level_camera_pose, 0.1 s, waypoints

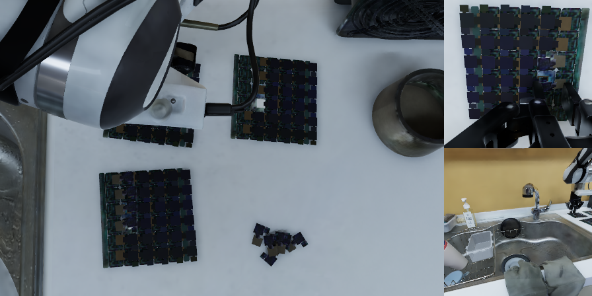R -20 680 246, 0 100 0, -100 0 9, 22. Camera 699, 12 97 23, 99 -12 0
R495670312500600500400500509022

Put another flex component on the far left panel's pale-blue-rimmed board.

R495670312500600500400500508040
